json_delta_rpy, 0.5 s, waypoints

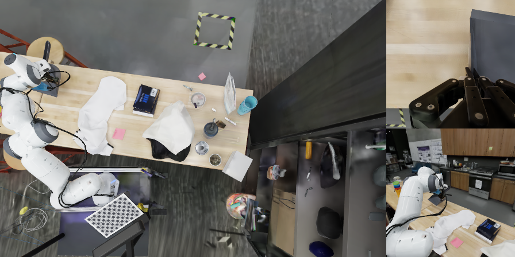R 680 301 118, 0 -1 -100, 20 98 -2, 4. Camera 158 -611 1397, 14 0 -99, -4 -100 -1

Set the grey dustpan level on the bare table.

{"arm": {"position": {"x": -21.4, "y": 35.4, "z": -5.8}, "rotation": {"roll": 1.0, "pitch": -0.2, "yaw": 7.8}, "grip": 0.00}}
